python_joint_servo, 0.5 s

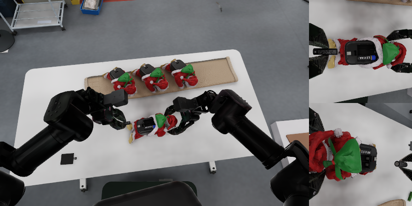R joints -44 -41 58 -87 -8 14 66, 432 -79 59, -12 62 -77, 98 20 1, 64. L joints -42 41 -49 -115 -10 62 -78, 419 106 124, -2 -42 -91, -99 -8 6, 13. Camera 152 -10 922, 41 -2 -91, -1 -100 1
right.servo_j([-0.773, -0.712, 1.017, -1.515, -0.146, 0.238, 1.158])
right.gripper.move(0.064)
left.servo_j([-0.735, 0.716, -0.859, -2.013, -0.175, 1.076, -1.364])
left.gripper.move(0.013)

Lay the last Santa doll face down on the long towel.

right.servo_j([-0.774, -0.712, 1.014, -1.507, -0.151, 0.235, 1.164])
right.gripper.move(0.004)
left.servo_j([-0.737, 0.712, -0.860, -2.011, -0.174, 1.076, -1.365])
left.gripper.move(0.000)
